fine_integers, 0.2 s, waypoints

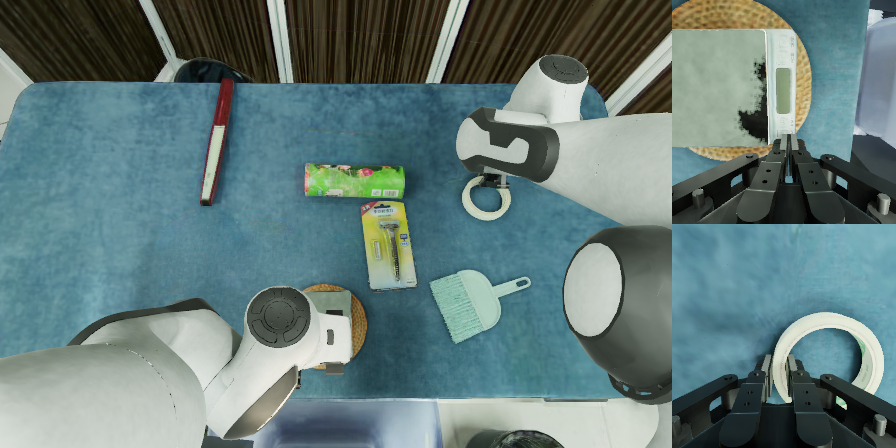R 656 -284 24, 0 1 -100, -99 -10 0, 13. L 249 73 39, -3 2 -100, -99 -11 3, 1. Camera 183 3 829, 38 3 -92, 10 -99 1
65591,-28443,2397,-23312,21007,81,1288,24855,7271,3862,23293,-20936,-569,128

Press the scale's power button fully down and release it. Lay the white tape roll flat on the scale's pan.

65311,-28389,2474,-23414,21025,43,44,24930,7037,3261,23331,-20809,-342,32
